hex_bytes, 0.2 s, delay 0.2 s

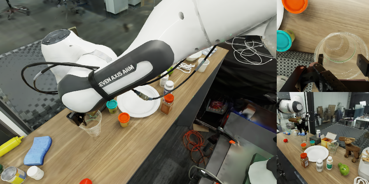R -190 529 337, 0 100 1, -42 1 -91, 58. Camera 644, 0 75 66, 100 0 0

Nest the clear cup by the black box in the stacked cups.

8027F98748008008004B4
